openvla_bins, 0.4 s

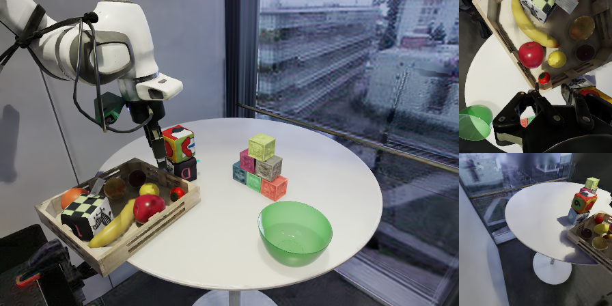R -172 16 673, 8 85 53, -41 -45 79, 53. Camera 483, 0 -88 -48

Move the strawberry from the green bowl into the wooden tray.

127 90 97 119 123 137 152
